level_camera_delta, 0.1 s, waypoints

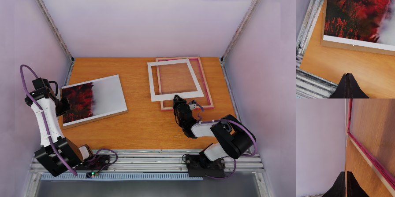R 170 838 501, -9 25 96, 8 97 -24, 1. L -416 766 372, -10 97 23, 90 0 43, 0. Camera 967, 1 86 51, 100 -1 0

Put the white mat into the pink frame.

R510499496502504501499 L499500501500501501500
